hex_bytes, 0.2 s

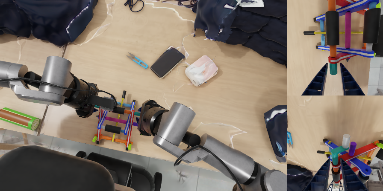R -20 784 103, -33 91 26, -20 20 -96, 23. L -184 790 139, 21 98 -5, -21 0 -98, 27. Camera 911, 0 98 22, 100 0 0

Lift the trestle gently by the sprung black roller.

80A7FB7FF80A7F57FDC268017FD7FA8058077F4B8A
